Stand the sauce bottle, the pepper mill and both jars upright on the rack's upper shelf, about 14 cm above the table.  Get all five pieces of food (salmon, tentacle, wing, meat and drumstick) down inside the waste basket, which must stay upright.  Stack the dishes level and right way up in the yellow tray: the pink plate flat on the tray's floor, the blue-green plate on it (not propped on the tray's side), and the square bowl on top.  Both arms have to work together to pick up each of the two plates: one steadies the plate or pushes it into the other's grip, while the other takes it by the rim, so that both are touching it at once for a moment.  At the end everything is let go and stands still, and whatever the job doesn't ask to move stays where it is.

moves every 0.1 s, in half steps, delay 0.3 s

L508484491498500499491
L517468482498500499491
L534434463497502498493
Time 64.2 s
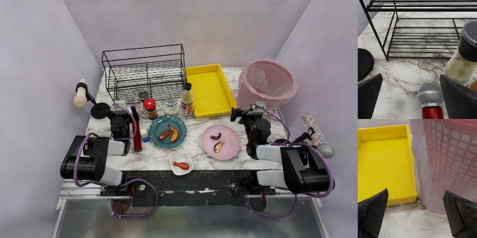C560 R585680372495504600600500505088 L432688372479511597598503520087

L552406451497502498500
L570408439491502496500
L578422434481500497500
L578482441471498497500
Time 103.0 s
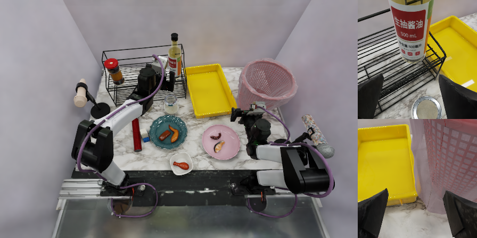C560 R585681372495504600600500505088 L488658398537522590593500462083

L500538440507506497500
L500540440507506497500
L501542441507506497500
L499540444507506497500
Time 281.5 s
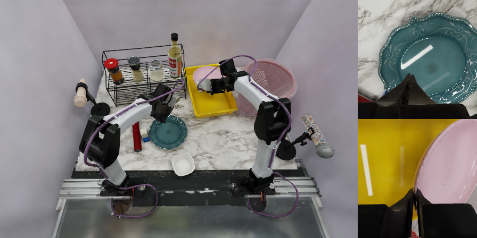C560 R550687405458581541487450586007 L485697360523592533582501442000

R491492511507496504494
R494496508
R498498506
hold
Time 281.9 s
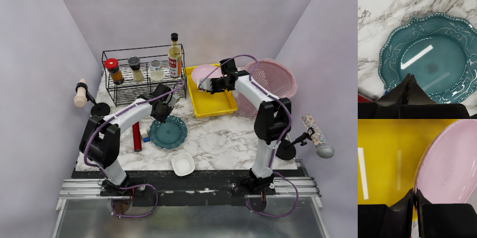C560 R549685406454578541485447584007 L485697360523592533582501442000

hold
R503504499
R504504498
R502504497
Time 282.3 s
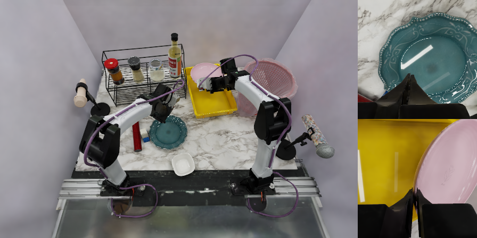C560 R548685407452577542485445582007 L485697360523592533582501442000

R502504497
R502504497
R502504497
R502504497
R502504497
R502504497
R502502497
R501504498
R501504498
R501520498499504497494
R502536501499506497494
R502564501498510496494
R504576505499512494494
R503562509501510496494
R501558510502508497494
R495546511504506498494
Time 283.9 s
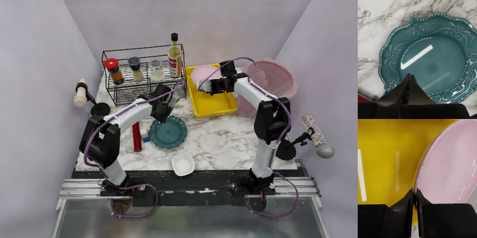C560 R549691407454578543487447584007 L485697360523592533582501442000

R493530510506504499494
R493532507
R492532504
R492532502
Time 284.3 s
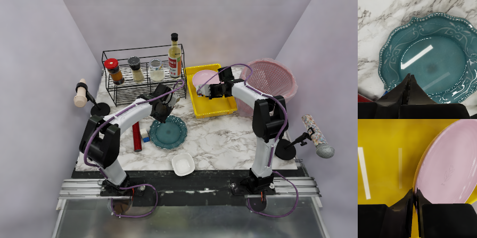C560 R550699407457579544489447584007 L485697360523592533582501442000

R493526500
R493524500
R493522500
R493524500
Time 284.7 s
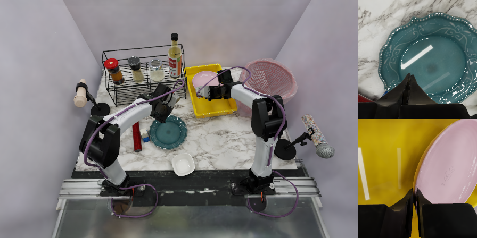C560 R550703408457578545489447584007 L485697360523592533582501442000

R492528497
R493530496
R492522497
R494516498
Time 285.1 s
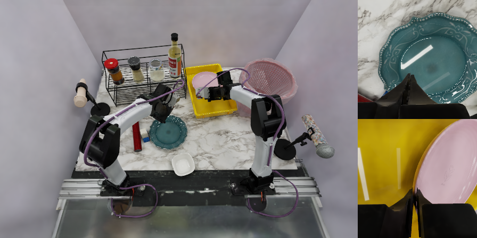C560 R550705408457578545490446583007 L485697360523592533582501442000

R493510500
R492508497
R492508497
R493510496
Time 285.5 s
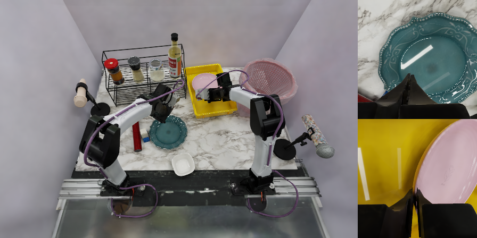C560 R550707408457578545490446584007 L485697360523592533582501442000

R493510496
R495508497
R499506497
R501504498
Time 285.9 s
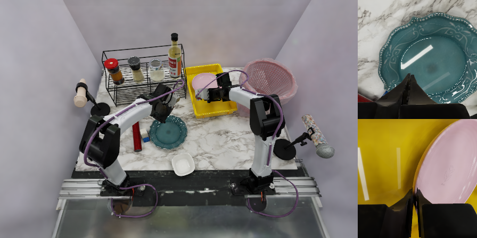C560 R550707408457578545489446583007 L485697360523592533582501442000

R502504497
R502504497
R502504497
R502502497
R502504497
R502504497
R502504497
R502502497
R502504497
R502504497
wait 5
R501508498
R499514497
R501516498
R501518498
R500514500497500501514
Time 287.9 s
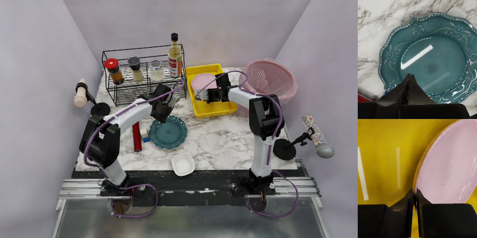C560 R549708408457578546489445583007 L485697360523592533582501442000

R502510501497500501510
R501508503497500501509
R499498504
R499494504500500500517
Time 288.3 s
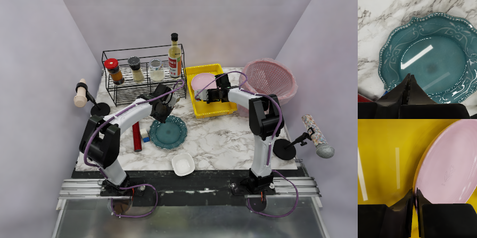C560 R549709408457578546489445583017 L485697360523592533582501442000

R499494504500500500517
R501496503497500501514
R502504494493500500500
R502504494493500500500
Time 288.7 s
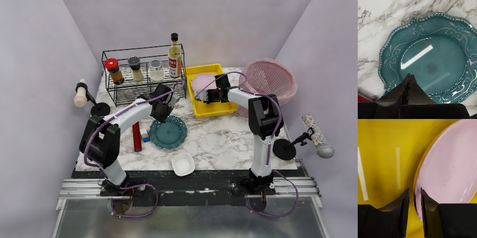C560 R549708410457577548490443582031 L485697360523592533582501442000

R502504494493500500500
R501504496
R501484488
R501464481
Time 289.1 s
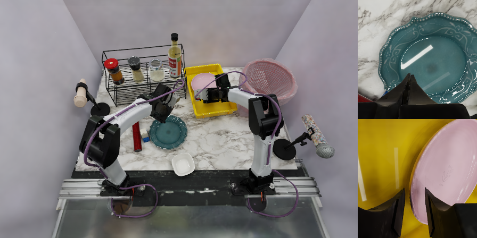C560 R549708409457577547489444582033 L485697360523592533582501442000

R505432467
R510400453
R505370428507494504495
R497350414513488509494
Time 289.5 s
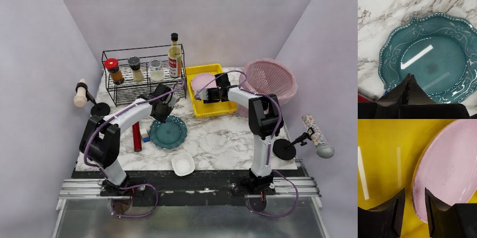C560 R550708407458580544489448585033 L485697360523592533582501442000

R480374405518476512495
R460408408520466516500
R451448419519462515500
R443468421518458517500
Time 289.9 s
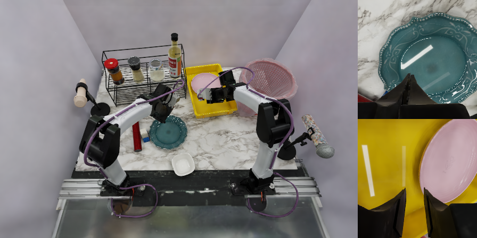C560 R552692396457580542488448585028 L485697360523592533582501442000

R436460426523458520500
R440448435527460521500
R434436437532458524500
R431438437535456526500
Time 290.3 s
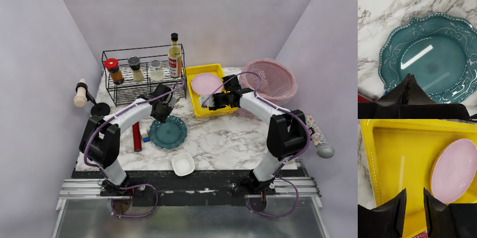C560 R548692381447578534478449583028 L485697360523592533582501442000

R436448440532458524500
R436460433532458524500
R436464433532456524500
R440468435532460524500
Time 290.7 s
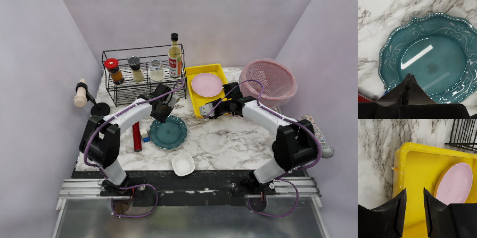C560 R541689369436572528470443576028 L485697360523592533582501442000

R438472434531458526500
R438474434533458527500
R440478435531458526500
R439484433531458526500
